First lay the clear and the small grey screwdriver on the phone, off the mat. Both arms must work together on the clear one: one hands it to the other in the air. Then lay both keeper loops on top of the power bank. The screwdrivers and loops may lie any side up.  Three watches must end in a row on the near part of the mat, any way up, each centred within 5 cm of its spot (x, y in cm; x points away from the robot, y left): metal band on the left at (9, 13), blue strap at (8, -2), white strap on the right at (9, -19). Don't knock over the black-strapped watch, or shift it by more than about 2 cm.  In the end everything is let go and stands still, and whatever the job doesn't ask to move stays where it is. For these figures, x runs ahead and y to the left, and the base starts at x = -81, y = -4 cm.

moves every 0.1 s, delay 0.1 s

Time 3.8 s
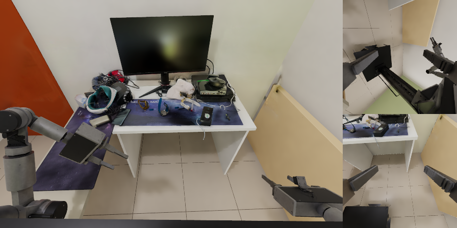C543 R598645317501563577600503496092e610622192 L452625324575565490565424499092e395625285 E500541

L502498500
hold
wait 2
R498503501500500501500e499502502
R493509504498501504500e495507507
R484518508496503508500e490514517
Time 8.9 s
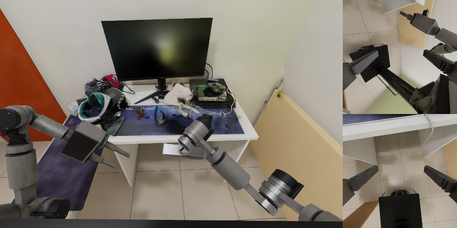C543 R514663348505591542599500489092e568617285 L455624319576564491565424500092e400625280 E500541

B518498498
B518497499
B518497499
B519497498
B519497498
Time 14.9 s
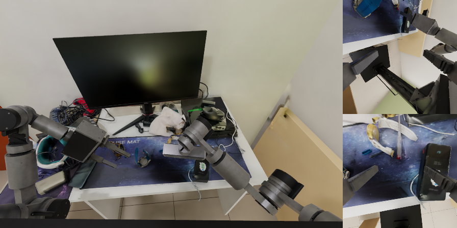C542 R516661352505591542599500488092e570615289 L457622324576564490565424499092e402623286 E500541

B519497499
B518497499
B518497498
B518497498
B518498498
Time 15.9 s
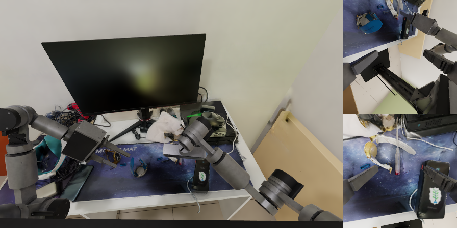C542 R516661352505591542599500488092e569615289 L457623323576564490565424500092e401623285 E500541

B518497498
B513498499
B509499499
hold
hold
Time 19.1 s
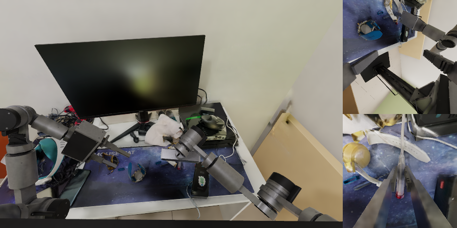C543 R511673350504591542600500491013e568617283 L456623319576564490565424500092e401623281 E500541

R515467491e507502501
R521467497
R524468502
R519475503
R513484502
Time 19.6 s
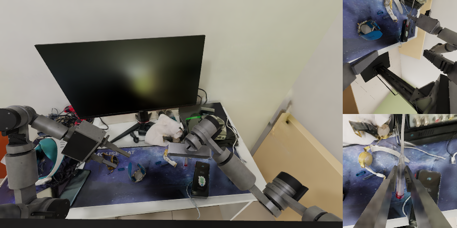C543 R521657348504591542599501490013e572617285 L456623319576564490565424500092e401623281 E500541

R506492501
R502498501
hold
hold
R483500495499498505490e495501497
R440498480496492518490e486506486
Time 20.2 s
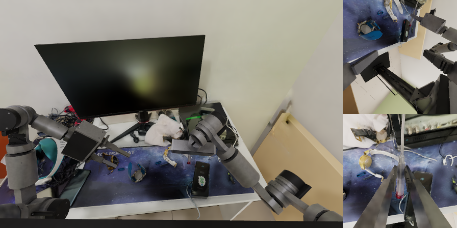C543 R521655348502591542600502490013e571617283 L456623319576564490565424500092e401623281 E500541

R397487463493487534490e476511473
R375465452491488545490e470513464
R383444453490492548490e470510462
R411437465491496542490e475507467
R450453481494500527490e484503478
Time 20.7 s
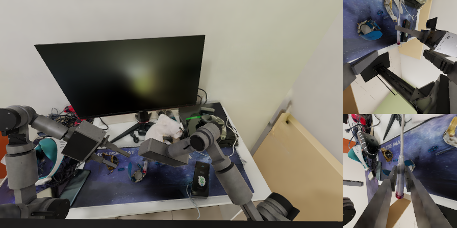C543 R465635328432569525572569501013e561621272 L456623319576564490565424500092e401623281 E500541

R483480494497501511490e493501491
R497497499
hold
hold
hold
L503502499501499500460
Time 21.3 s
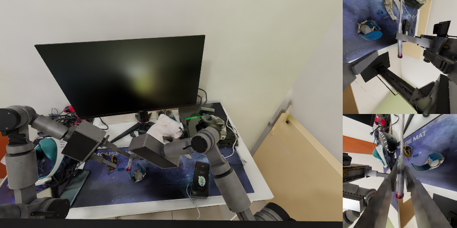C543 R460630327426563524565576499013e558622267 L456623319576564490565424500092e401624280 E500541

L505504498502498500460
L506506498502497500460
L505506499502497500469
L505505499502498500482
L505504499502498500493
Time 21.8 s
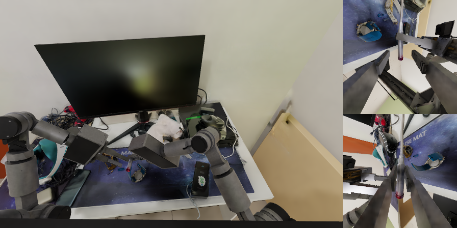C543 R460630327426563524565576499013e558622267 L459625319576565496565424500042e403626277 E500541

L503503499
L503503499501499500500
L503503499501498500500
L503503499
L503503499501499500500
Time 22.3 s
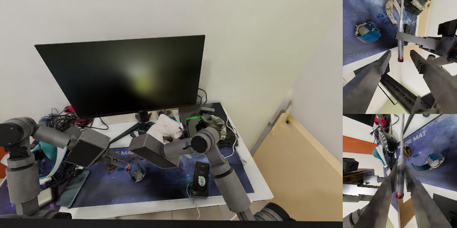C543 R460630327426563524565576499013e558622267 L460627318576565500565424500039e404628273 E500541

L503502499501499500500
L503502499501498500500
L503503499
L503503499501499500500
L503503499502499500500
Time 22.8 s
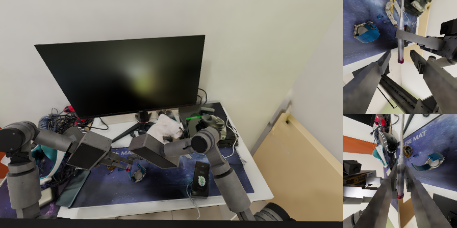C543 R460630327426563524565576499013e558622267 L462628318576565503565424500039e406630271 E500541

L503503499501498500500
L502503499
L502502499501499500500
hold
hold
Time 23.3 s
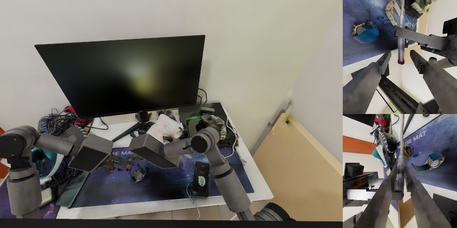C543 R460630327426563524565576499013e558622267 L463629317576565506565424500039e407631268 E500541

L500500500500500500461
L500500501500500500461
L500500500500500500472
L500500500500500500485
L500500500500500500488
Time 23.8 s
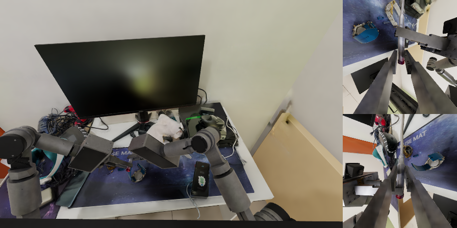C543 R460630327426563524565576499013e558622267 L463629317576565506565424500013e407631268 E500541

L500500500500500500488
L500500500500500500488
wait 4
R500500500500500500520
R500500500500500500520
R500500500500500500514
hold
hold
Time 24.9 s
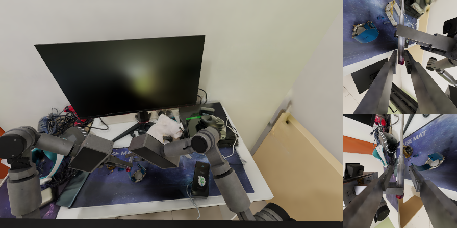C543 R460630327426563524565576499032e558622267 L463629317576565506565424500013e407631268 E500541

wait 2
R508493497
R517485495
R521472494
R522462494
R516467496
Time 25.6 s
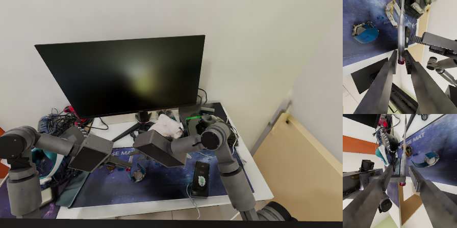C543 R468619324426563524564576499032e559621269 L463629317576565506565424500013e407631268 E500541

R511477497
R506489498
R501496500
hold
hold
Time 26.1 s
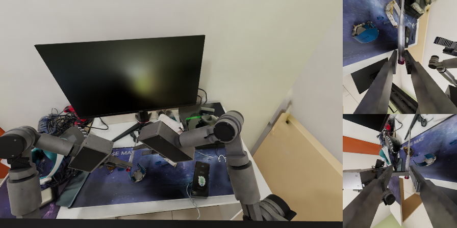C543 R471613323426563524564577499032e558619273 L463629317576565506565424500013e404631267 E500541

hold
L492508501500500503490e494501497
L471528501501498510490e480504489
L443550499502497519490e462505478
L418564493502499527490e447503470
L399565486502501532490e439497465
L387557480501504534490e436490462
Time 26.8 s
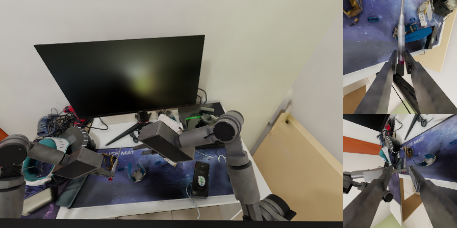C543 R471613323426563524564577499032e558619273 L430654315547588510588453498013e387631258 E500541

L388543476500507534490e440483465
L399527476499508531490e448479471
L421514480498508524490e460480479
L452506488498505515490e476487488
L482502495499502506490e491495495
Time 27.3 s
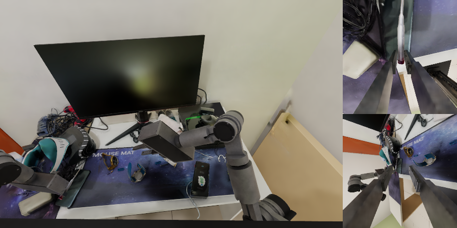C543 R471613323426563524564577500032e558619273 L384667305502600506599499486013e363624245 E500541

L497500499
hold
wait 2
L499506500
L498512500
L498514500
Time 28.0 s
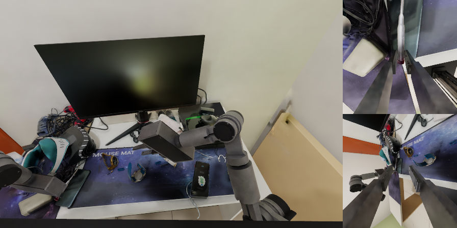C543 R471613323426563524564577499032e558619273 L383669305501600506599500485013e362623243 E500541

L499509500
L499509500
L498512500
L498511499
L499506500
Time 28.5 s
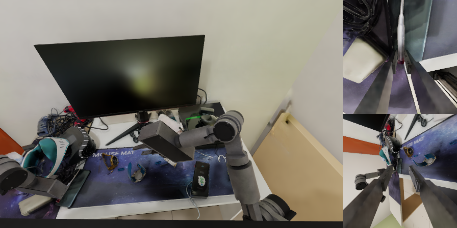C543 R471613323426563524564577499032e558619273 L382675305500600506599500485013e362623240 E500541

hold
L500500500501500499514
L500500500501500499514
L500500499500500500509
hold
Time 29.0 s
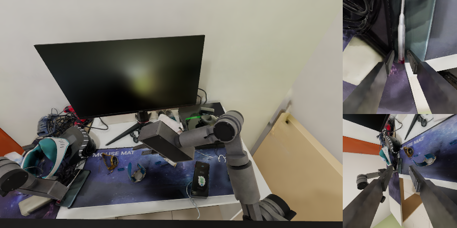C543 R471613323426563524564577499032e558619273 L382676305501600506599500485026e362623240 E500541

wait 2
L500491500
L500482499
L499472506500500500493
L498465513500500500493
L498464519e501494537
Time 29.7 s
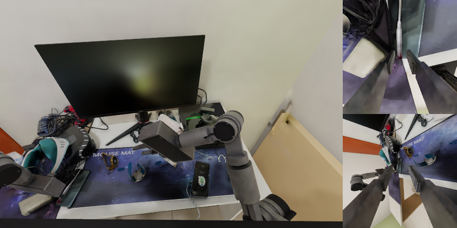C543 R471613323426563524564577499032e558619273 L382665307502600506599499484021e361622246 E500541

L498466522e502492538
L498474518
L499482512
L499491506
L500498502
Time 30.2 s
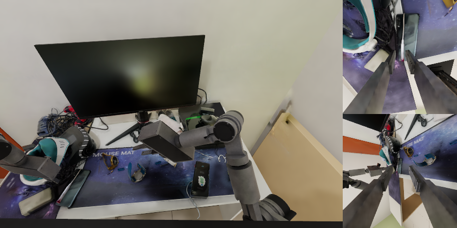C543 R471613323426563524564577499032e558619273 L381653315502600507599500485020e361618259 E500541

hold
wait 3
R506510504498502496500e501499503
R522535514493507487500e504497508
R545560525488515477500e508495514
R570573531485522469500e511493519
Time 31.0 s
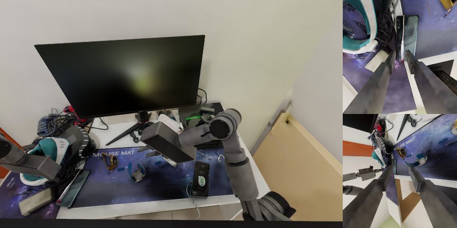C543 R480626328441577524576563484032e560617276 L381653315502600507599500485020e361618260 E500541

R590571531484527465500e512490522
R601558525485531465500e512489522
R599539516488530468500e511489520
R581521508491525474500e509490516
R550508504495516484500e505493511
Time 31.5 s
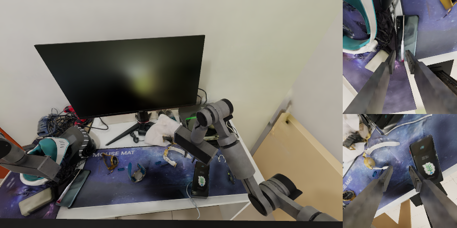C543 R529653339506599514574505433032e565613285 L381653315502600507599500485020e361618260 E500541

R519502502499506494500e502497504
R503500500
hold
hold
hold
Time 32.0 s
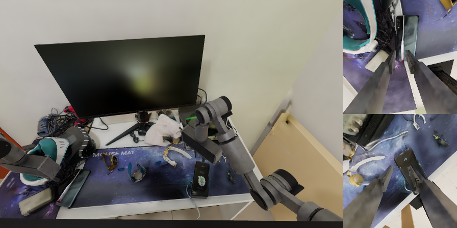C543 R533654339512598512570500429032e566612287 L381653315502600507599500485020e364618263 E500541

L509502505500502499500e505502505
L535508517499510494500e519506520
L569510532498521490500e538509538
L600505544499531489500e556504555
L621493548502539490500e568494564
L629478544506543493500e575481565
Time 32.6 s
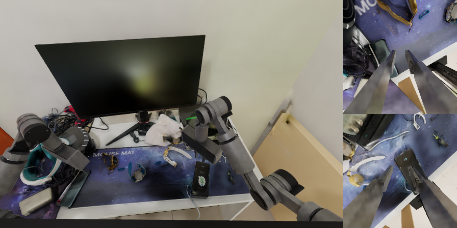C543 R533654339512598512570500429032e566612287 L421656331518598499581485444020e383617280 E500541

L625466536510544498500e577469559
L608461525512540502500e570462548
L582465515511531504500e556463533
L548476508507519504500e534475518
L518490503503507502500e514489507
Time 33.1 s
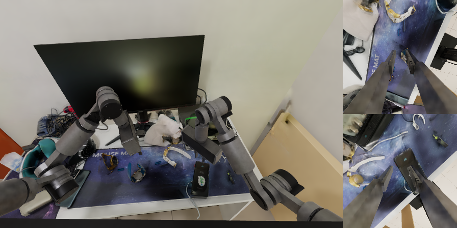C543 R534654339512598512570500429032e566612287 L471640342517599504531499405020e413605301 E500541

L504498501
hold
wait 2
L506507501e501502499
L520525504499500499500e507504497
L534544505e513507494
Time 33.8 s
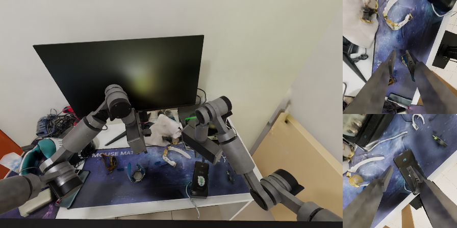C543 R533654339512598512570500429032e566612287 L474644344516599505531499405020e417603302 E500541

L539554504e517508492
L533551502e516507492
L521534501501500501500e511505495
L508514500e505502498
L502503500
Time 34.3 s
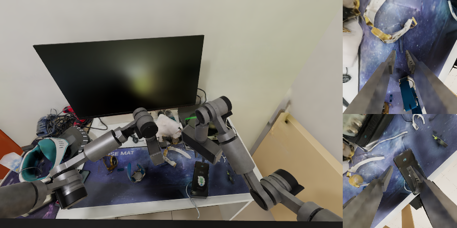C543 R533654339512598512570500429032e566612287 L488665344515599505530500405020e423606299 E500541

hold
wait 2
L502505500500499499500
L505511500500498499500
L505511500500498500500
L504511500
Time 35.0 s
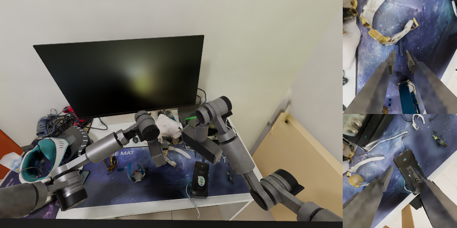C543 R533654339512598512570500429032e566612287 L489668345516599505533500406020e424607298 E500541

L503513501500498500500e508507492
L504514500e510508491
L505514499500498500500
L503510500
L502510501
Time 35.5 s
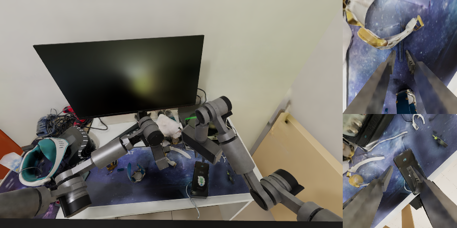C543 R533654339512598512570500429032e566612287 L491674345516599506535500406020e427610295 E500541

L503512501
L502509500
L500503500
hold
L500500500500500500480e503502497
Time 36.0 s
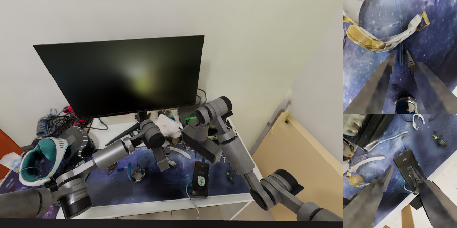C543 R533654339512598512570500429032e566612287 L491678345516599506536500407020e427610295 E500541

L500500500500500500480e503502497
L501500499500500500490
L500500500500500500495
L500500500500500500495
L500500500500500500495
L495500496
L490499493
